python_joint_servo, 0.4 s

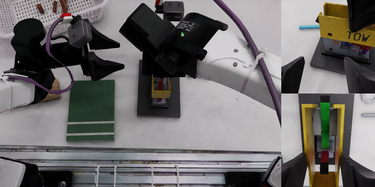R joints 52 101 88 -57 25 49, 276 -30 147, 54 -2 -84, -3 -100 0, 45. L joints -12 89 34 46 65 8, 308 82 152, 21 -97 -7, -98 -22 0, 60. Camera -3 17 690, 36 1 -93, 1 -100 -1
right.servo_j([0.905, 1.758, 1.541, -0.992, 0.435, 0.859])
right.gripper.move(0.045)
left.servo_j([-0.210, 1.556, 0.592, 0.799, 1.130, 0.142])
left.gripper.move(0.060)

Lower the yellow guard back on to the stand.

right.servo_j([0.907, 1.761, 1.471, -0.923, 0.438, 0.862])
right.gripper.move(0.030)
